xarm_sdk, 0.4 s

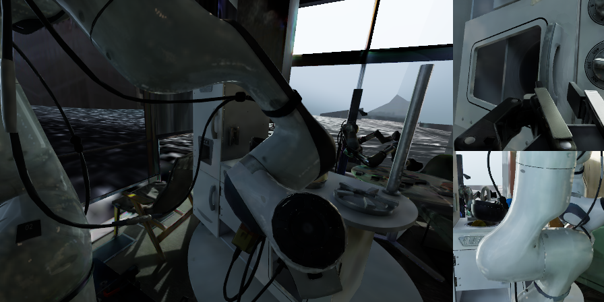R 371 -322 362, 78 8 -62, 62 -22 76, 32. Camera -79 -352 687, 86 46 -24, 48 -88 4
arm.set_servo_cartesian([370.5, -321.8, 361.7, 129.2, -12.8, 85.6])
arm.set_gripper_position(309)

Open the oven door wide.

arm.set_servo_cartesian([372.4, -314.7, 357.3, 128.8, -14.8, 84.0])
arm.set_gripper_position(307)
